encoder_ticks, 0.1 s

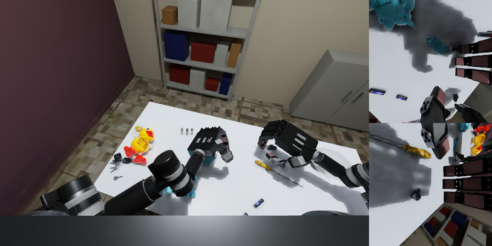R joints 104 -51 -94 -79 -37 -58 76, 493 -375 81, -17 93 -32, 99 16 -5, 37, tips -22 93 159, -33 127 156, -38 150 134, -35 168 107. L joints 45 113 146 64 25 -48 99, 468 -186 76, 8 -99 -6, -67 -10 74, 76, tips -27 -96 160, -10 -177 184, -16 -199 159, -7 -211 124. Torso joints 12. Base. Camera 111 2 738, 64 0 -77, 0 -100 0
3237,1472,980,1153,1630,1386,2916,37,-22,93,159,-33,127,156,-38,150,134,-35,168,107,2555,3337,3705,2776,2337,1499,3175,76,-27,-96,160,-10,-177,184,-16,-199,159,-7,-211,124,12,0,0,2048

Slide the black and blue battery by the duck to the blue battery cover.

3237,1472,980,1153,1630,1386,2916,36,-22,93,159,-33,127,156,-38,150,133,-35,168,107,2509,3317,3716,2761,2189,1565,3261,76,-28,-96,159,-10,-176,184,-16,-199,160,-7,-211,124,12,0,0,2048
